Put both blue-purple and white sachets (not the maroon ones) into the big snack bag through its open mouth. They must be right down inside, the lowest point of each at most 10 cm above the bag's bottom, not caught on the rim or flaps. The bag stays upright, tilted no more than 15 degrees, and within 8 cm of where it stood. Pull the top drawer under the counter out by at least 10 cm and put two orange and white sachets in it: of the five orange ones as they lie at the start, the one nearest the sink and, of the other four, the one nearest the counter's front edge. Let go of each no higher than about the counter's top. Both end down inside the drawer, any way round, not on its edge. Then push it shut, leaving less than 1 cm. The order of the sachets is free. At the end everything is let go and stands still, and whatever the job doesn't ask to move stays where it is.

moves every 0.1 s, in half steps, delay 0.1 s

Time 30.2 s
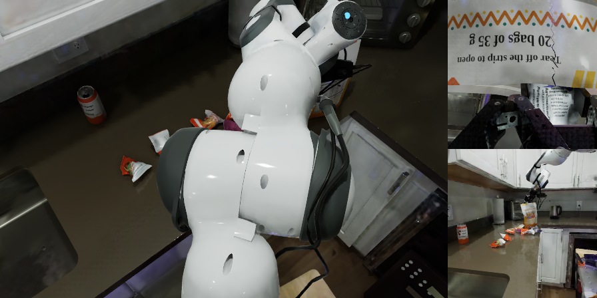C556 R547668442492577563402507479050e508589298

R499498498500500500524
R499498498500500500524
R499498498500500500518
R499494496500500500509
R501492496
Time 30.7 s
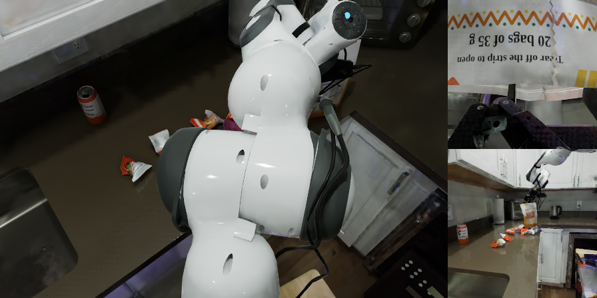C556 R547668442492577564402507479074e508589297

R500458485
R502426477
R508404446495502504500
R513396415488504510500
R516418396485508513460
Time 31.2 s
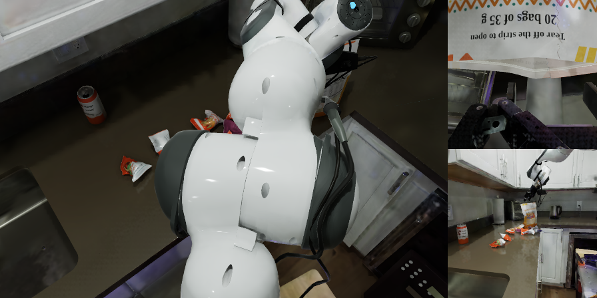C556 R548658441492576565402507479075e509587294

R513446390483508513460
R506474396480508512460
R501492408482506511463
R499500421484506509473
R498506440487506506482
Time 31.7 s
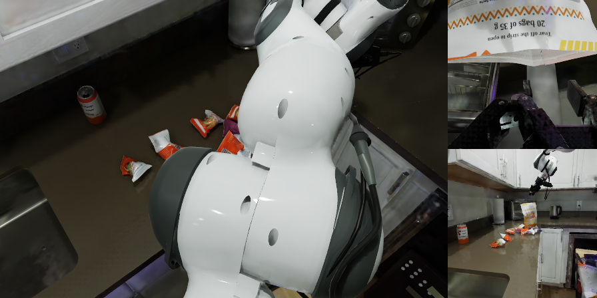C556 R552646428489579560402500481040e509581283

R497506447487506506491
R498506451489504505500
R499504452489504505500
R501502452489504505500
R502502454489506505500
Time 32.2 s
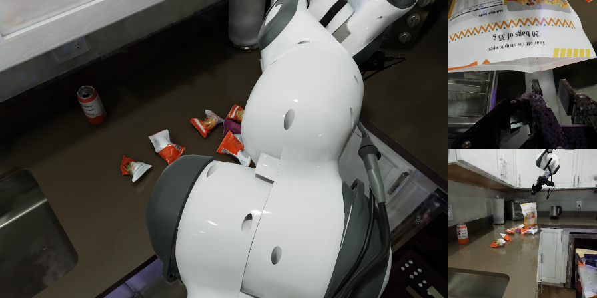C556 R552645423488580558402498482026e510579279

R502502454489506505500
R502504456489504505500
R501506460490504503500
R500508465490504503500
R500510469492504502500
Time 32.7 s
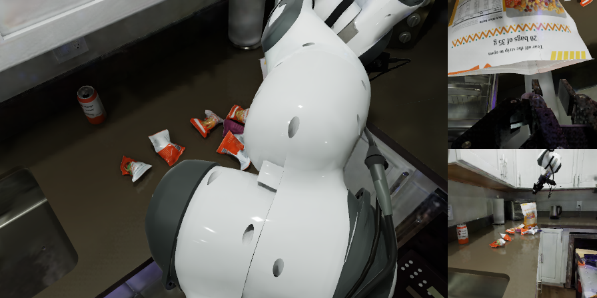C556 R553644420487581557402496483026e510578277

R498510471492504502500
R499510473492504502500
R499510473492504502500
R498508478494502502500
R498504484
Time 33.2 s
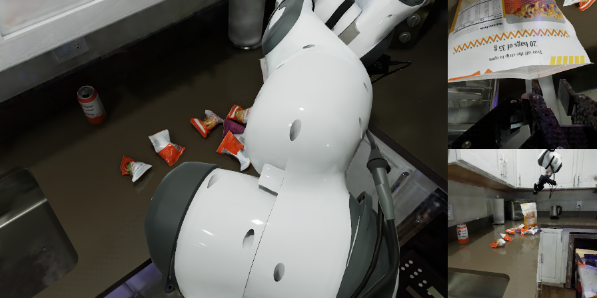C556 R553645418487582555401495484026e510578276

R495502491
R495500497
R497500503
R497500505
R499500504
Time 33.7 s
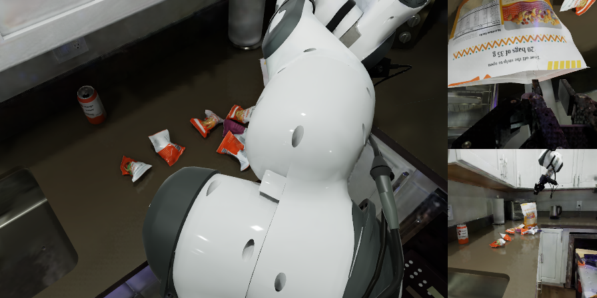C556 R552645416487583554401494485026e510577274

R501500504
R503500503
R503500503
R503500503
R503500503
R501500504
R502542493493504506500e501504512
R500650454473512522500e509512533
R489794387447524546500e520526563
R490764399454522542500e519524559
